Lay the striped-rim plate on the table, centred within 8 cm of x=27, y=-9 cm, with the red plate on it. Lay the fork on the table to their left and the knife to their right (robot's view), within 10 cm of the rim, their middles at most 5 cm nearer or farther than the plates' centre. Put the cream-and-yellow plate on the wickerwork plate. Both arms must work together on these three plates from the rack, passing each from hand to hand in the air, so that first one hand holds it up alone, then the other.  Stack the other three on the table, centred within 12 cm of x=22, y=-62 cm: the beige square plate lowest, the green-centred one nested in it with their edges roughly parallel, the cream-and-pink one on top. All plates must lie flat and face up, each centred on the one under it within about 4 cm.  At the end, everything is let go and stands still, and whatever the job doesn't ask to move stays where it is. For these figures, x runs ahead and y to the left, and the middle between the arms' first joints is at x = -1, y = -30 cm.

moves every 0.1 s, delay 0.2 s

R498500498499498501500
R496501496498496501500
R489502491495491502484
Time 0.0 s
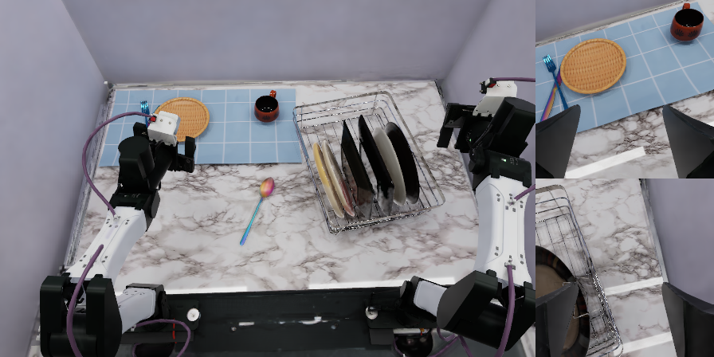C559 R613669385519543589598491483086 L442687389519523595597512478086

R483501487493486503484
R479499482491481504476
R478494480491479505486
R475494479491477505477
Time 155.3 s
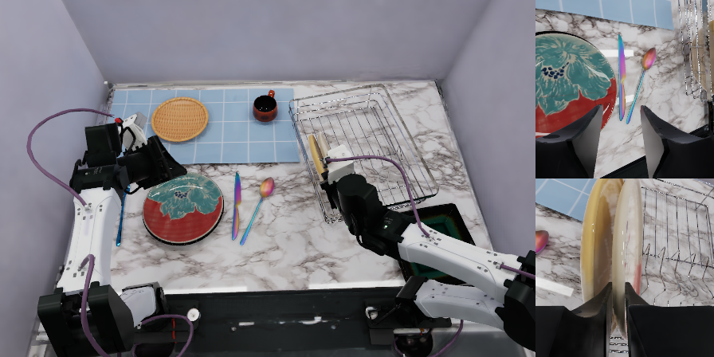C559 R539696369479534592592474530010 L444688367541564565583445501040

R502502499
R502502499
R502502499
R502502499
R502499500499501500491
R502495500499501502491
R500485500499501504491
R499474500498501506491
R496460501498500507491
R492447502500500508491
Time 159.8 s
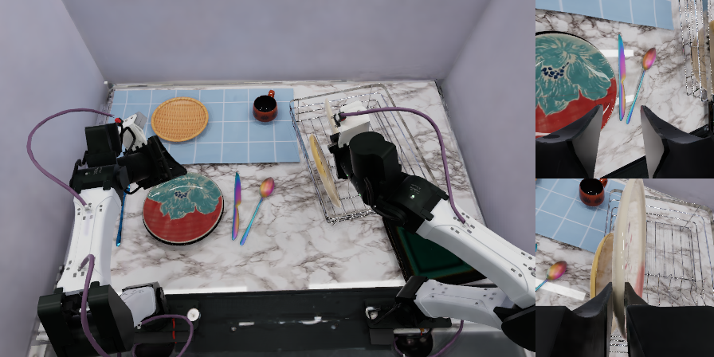C559 R538666371478533592594482529010 L444688367541564565583445501040

R541504482492508489491
R548504482492511487491
R551502481492512486491
R555501479492513486491
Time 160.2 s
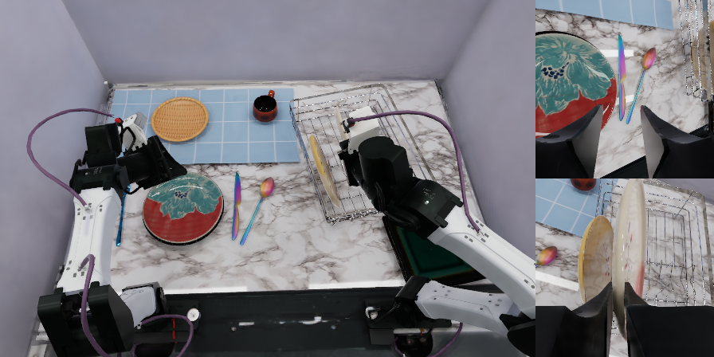C559 R545667366482539590593478528010 L444688367541564565583445501040

R545499483494511488491
R546501482493511487491
R547503480492512486491
R552505477490513485491
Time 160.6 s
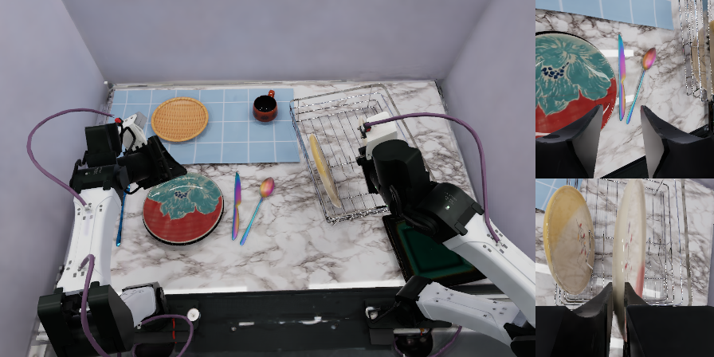C559 R556668361492545589593471523010 L444688367541564565583445501040

R557507473489514483491
R558508471488514483491
R558510469488514482491
R545508476490512484491
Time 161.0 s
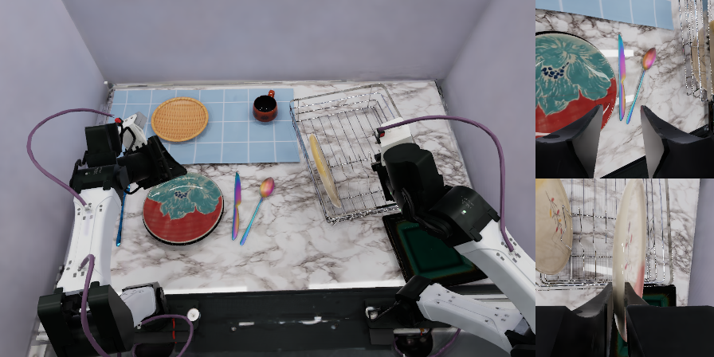C559 R567669356503551586592465518010 L444688367541564565583445501040

R544511475489512484491
R544516473487512484491
R546518472487513484491
R548524468485514483491
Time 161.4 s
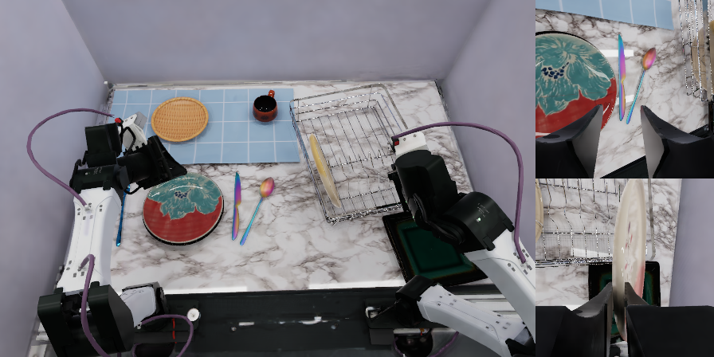C559 R577672350514557581590459513010 L444688367541564565583445501040

R546531467483514482491
R544534468481513482491
R536526474484511484491
R531523477485510485491
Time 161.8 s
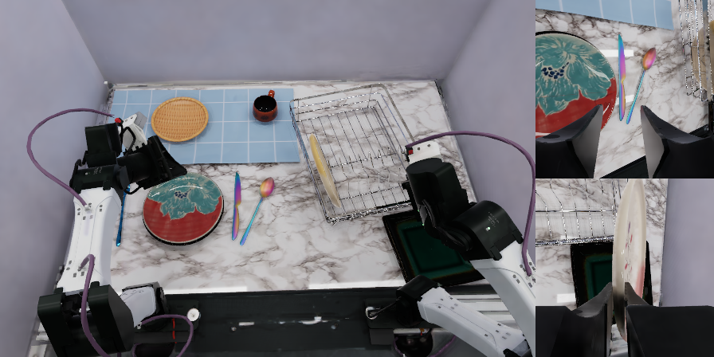C559 R586676344524561576589455507010 L444688367541564565583445501040

R527521479487508486491
R527522479487509486491
R527520479487509486491
R525516481488508487491
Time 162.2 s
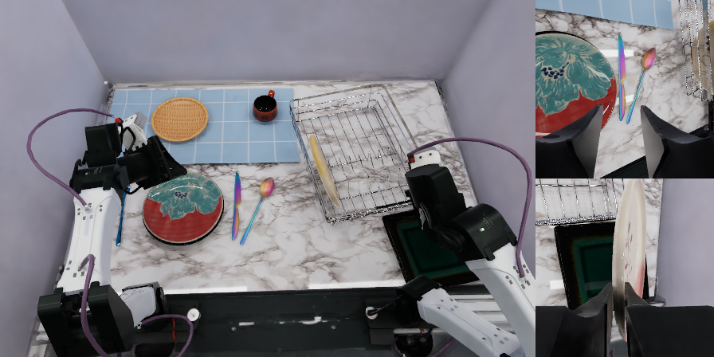C559 R591682340531565570587452506010 L444688367541564565583445501040

R525514482489508487491
R524514482489508488491
R523514483489508488491
R521513484489507488491
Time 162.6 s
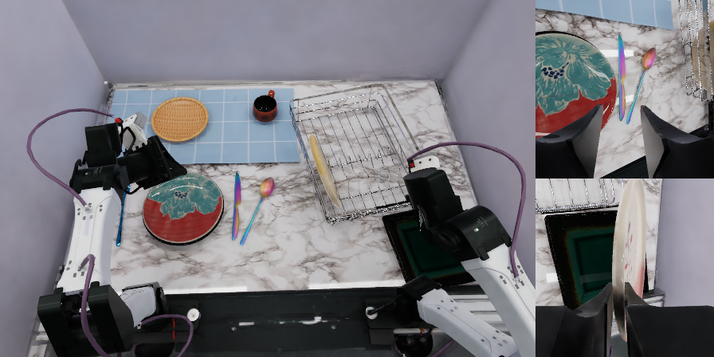C559 R593686339535567566587450505010 L444688367541564565583445501040

R520512484489507488491
R519509485490506489491
R518507486491506489491
R518506486492506489491
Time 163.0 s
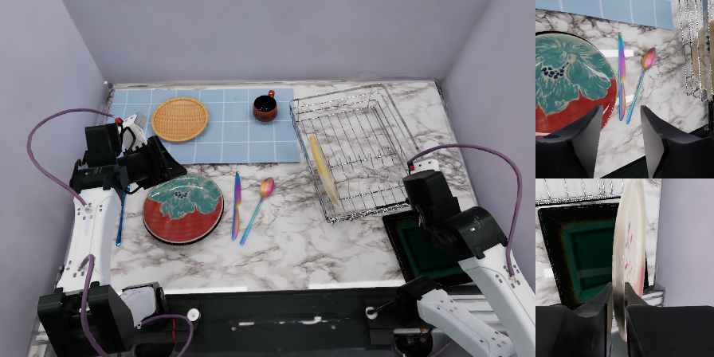C559 R594688338537568563586449505010 L444688367541564565583445501040

R517506487491505489491
R517505487492505489491
R517505487492505489491
R516504487492505490491
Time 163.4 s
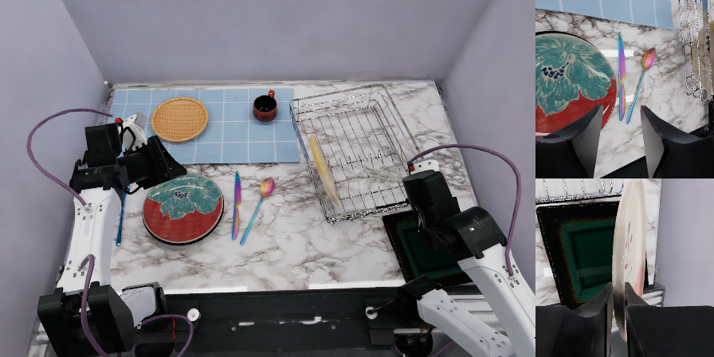C559 R595689338537568563586449504010 L444688367541564565583445501040

R514504488493505491491
R511502490494504494491
R508501492497502496491
R505500495498501498491
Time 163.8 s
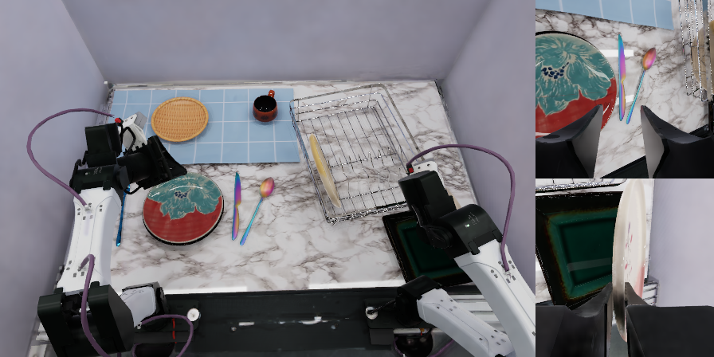C559 R597690336544569558583444504010 L444688367541564565583445501040

R502499497
hold
hold
hold
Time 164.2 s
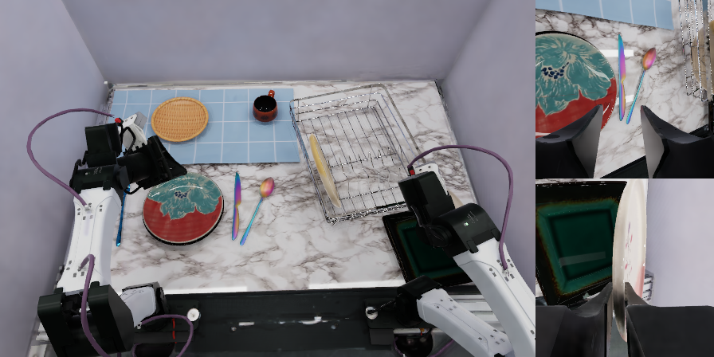C559 R599690334547569556581441504010 L444688367541564565583445501040

hold
hold
hold
hold
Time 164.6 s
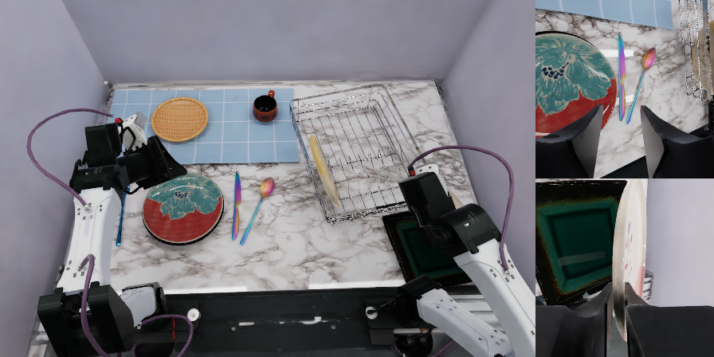C559 R599690334547569556581441504010 L444688367541564565583445501040

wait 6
R499504502
R500508502
R500520502
R500532502
R498538501
R495536503
R488534504501499502514
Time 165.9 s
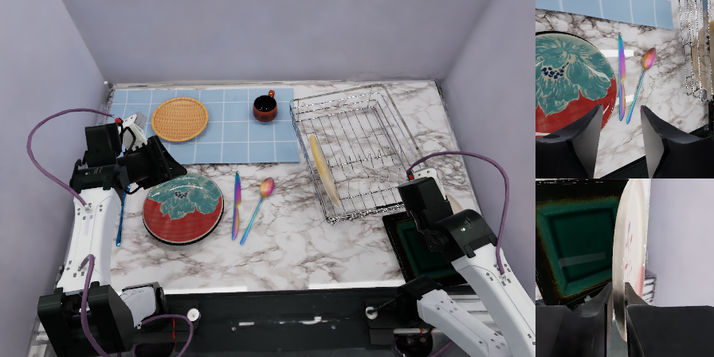C559 R599693334547568556581441504010 L444688367541564565583445501040

R482534503501500502513
R477539501500500504517
R478544498499503505506
R482548497499505504508
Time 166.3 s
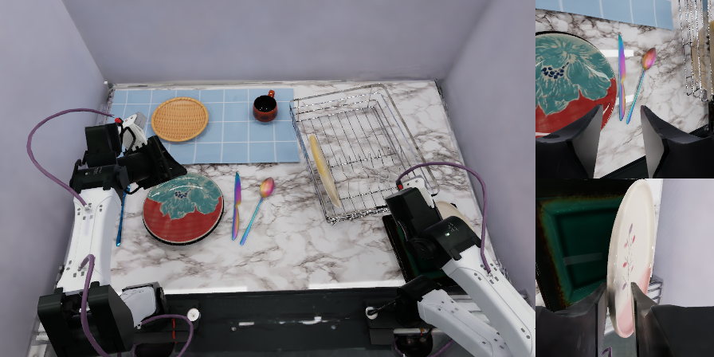C559 R597704334547568557579439507022 L444688367541564565583445501040

R485548497500506504505
R482546498500505505506
R480542498499504506500
R477532497499504506500
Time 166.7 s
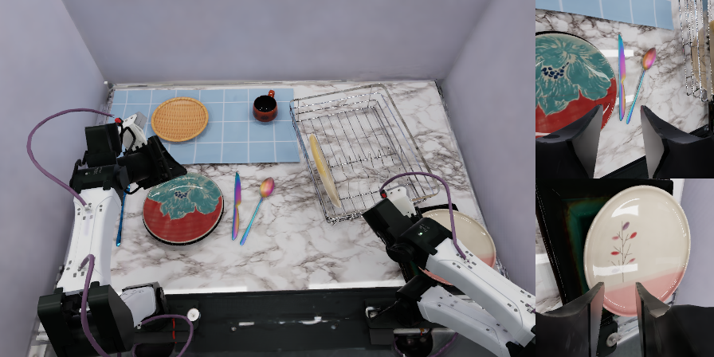C559 R593715335548567556578438508031 L444688367541564565583445501040

R476525495499504506500
R475517492498505506500
R475511490498506507500
R471497491498506512505
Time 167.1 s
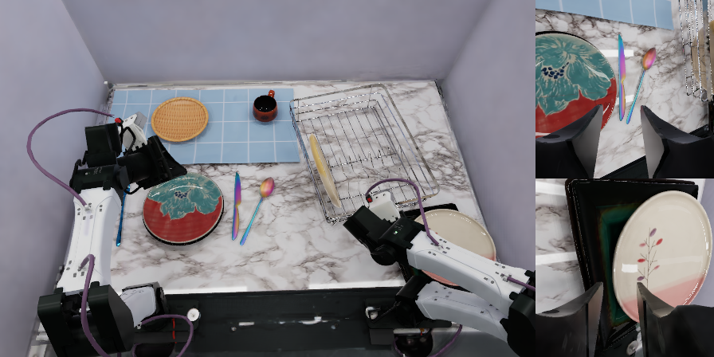C559 R586722336547568556578438509034 L444688367541564565583445501040

R469486491498506515505
R466474491496503519500
R462469491493500520500
R458467495490495519495
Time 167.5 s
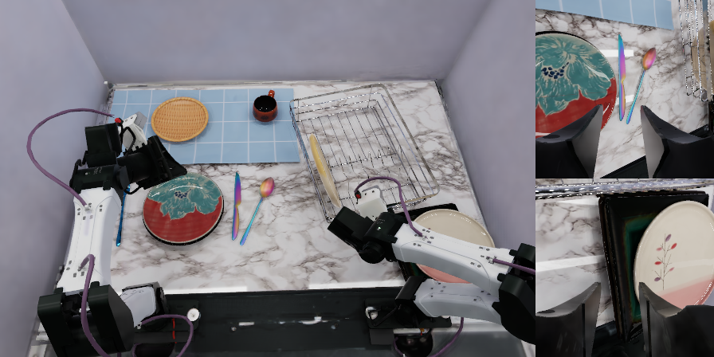C559 R577718338542568559583444505038 L444688367541564565583445501040

R455468499489492517495
R452469504489488514493
R449471508489486512500
R447472511490484512495
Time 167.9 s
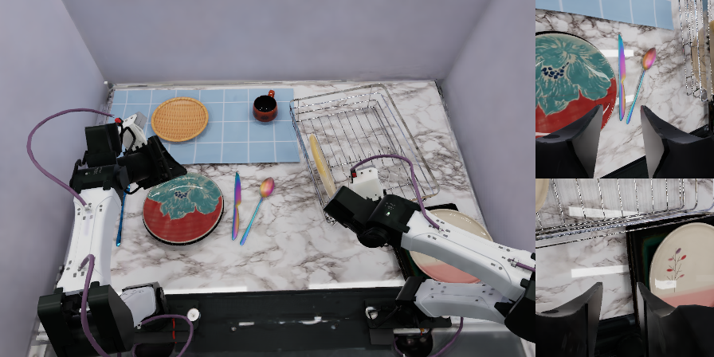C559 R564703343527573564592461507034 L444688367541564565583445501040

R446473513491484512500
R446474514492483512500
R445474515493483512500
R454482511493485511500
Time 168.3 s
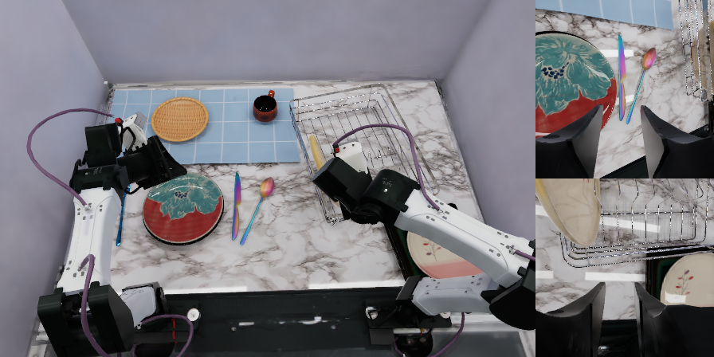C559 R551691349514574566594469516029 L444688367541564565583445501040

R463489507493488510500
R476500500493491507500
R482506495492493506500
R485509493492495505500
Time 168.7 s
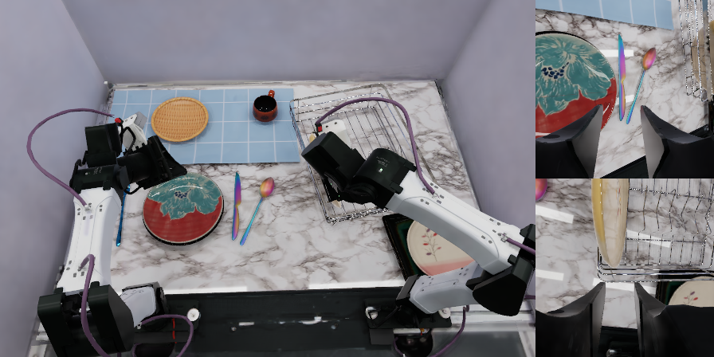C559 R539680356500574568593475527028 L444688367541564565583445501040

R486510493492495505500
R486510493493496505500
R487510493493496505500
R488509493493496505500
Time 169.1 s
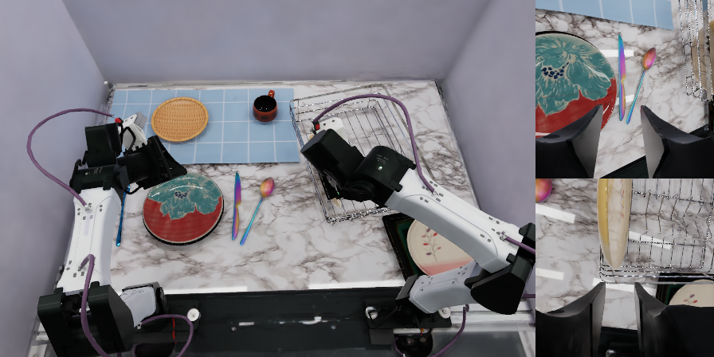C559 R538680357499574567593476529028 L444688367541564565583445501040

R490507494494497505500
R492505495496498504500
R495503497497499503500
R498502498
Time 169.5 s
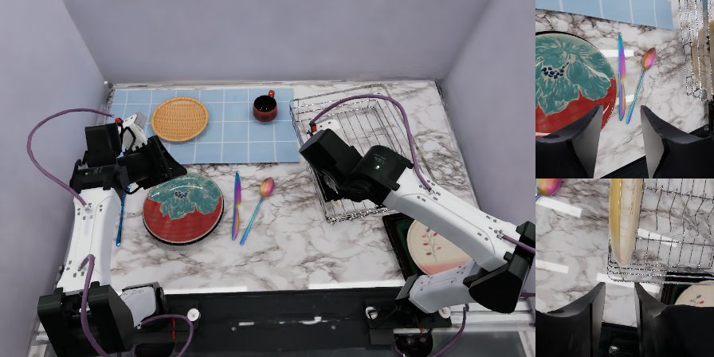C559 R535682355495577564592479532028 L444688367541564565583445501040

hold
hold
hold
hold
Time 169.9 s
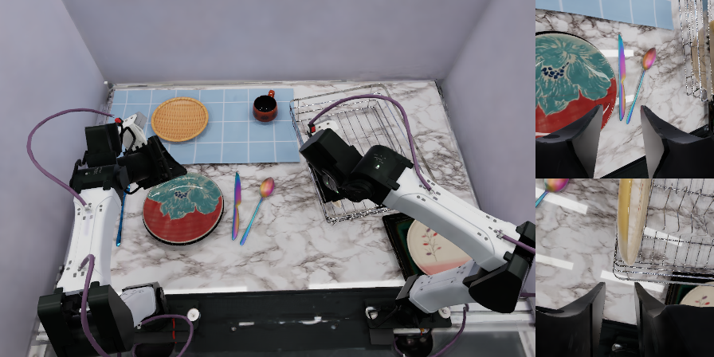C559 R534682355492578562592482534028 L444688367541564565583445501040

R501507507501501498500
R501513513501501497500
R500524522501501496500
R501534527501501495500
R500530523501499495500
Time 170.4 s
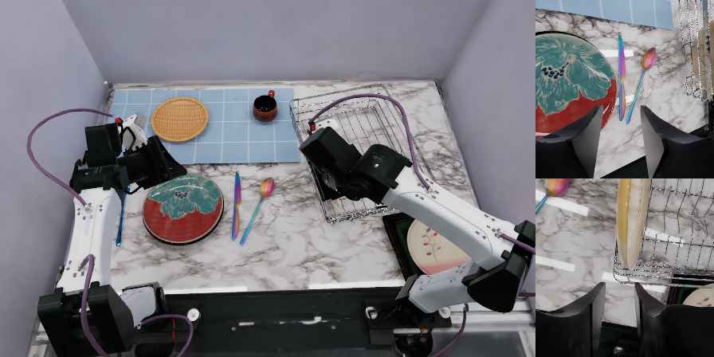C559 R534682356492578562593483533028 L444688367541564565583445501040

R498528523501498497500
R496526524502497499500
R497523522502497499500
R498521517501497499500
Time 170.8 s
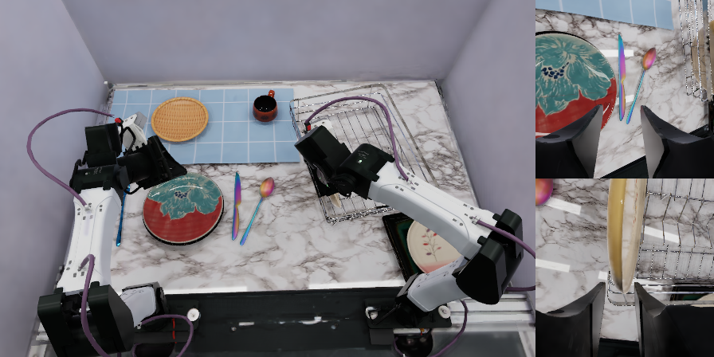C559 R534693364497578562593480530028 L444688367541564565583445501040

R496512510501496499495
R497506504501496499495
R498504501500497499500
R500505499499497498500
